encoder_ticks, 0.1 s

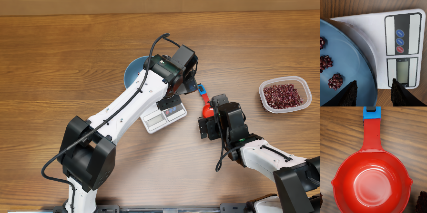R joints 18 88 24 10 0 2, 310 -155 27, 59 18 -79, 28 -96 0, 88. L joints -38 118 100 -65 -10 32, 355 13 125, 20 6 -98, -91 -35 -21, 32. Camera 40 11 904, 34 1 -94, -1 -100 -2
2251,3046,2325,2164,2052,2071,88,1620,3386,3188,1304,1939,2410,32

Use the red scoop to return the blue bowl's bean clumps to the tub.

2248,3101,2357,2201,2052,2074,89,1628,3401,3131,1351,1930,2409,32
